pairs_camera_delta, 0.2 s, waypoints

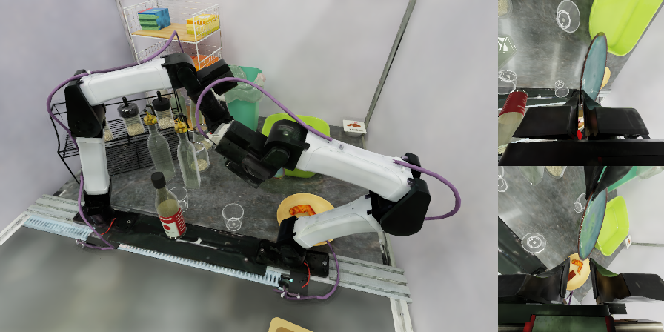R 22 6 667, -18 -6 98, 58 -81 5, 41. L -51 -77 744, 36 45 82, 90 -40 -17, 4. Camera 682, 0 -73 -68

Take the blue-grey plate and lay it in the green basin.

R: position x=-19 y=-6 z=+25 rotation rx=+0.4 ry=-4.9 rz=+0.3 grip=-1 | L: grip=-4
